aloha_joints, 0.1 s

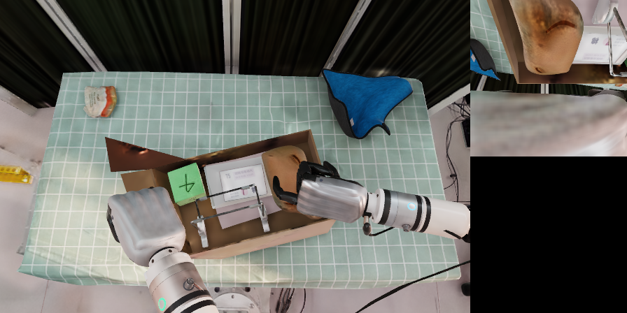R joints 30 -79 83 -76 -32 -65 -140, 438 -122 282, 59 18 -79, -29 96 0, 96, tips -23 73 141, -29 156 143, -35 81 90, -47 85 70, -64 83 60. L joints -133 -55 -24 -106 85 -105 -97, 325 151 343, 0 -2 -100, 96 26 0, 24, tips 31 95 116, 53 118 134, 46 80 79, 61 79 68, 78 78 56. Camera 301 20 844, 28 -1 -96, 3 -100 2
[-2.315, -0.964, -0.421, -1.856, 1.480, -1.828, -1.696, 0.23, 0.031, 0.095, 0.116, 0.053, 0.118, 0.134, 0.046, 0.080, 0.079, 0.061, 0.079, 0.068, 0.078, 0.078, 0.056, 0.522, -1.378, 1.450, -1.321, -0.562, -1.143, -2.443, 0.91, -0.023, 0.073, 0.141, -0.029, 0.156, 0.143, -0.035, 0.081, 0.090, -0.047, 0.085, 0.070, -0.064, 0.083, 0.060]

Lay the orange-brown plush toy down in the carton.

done
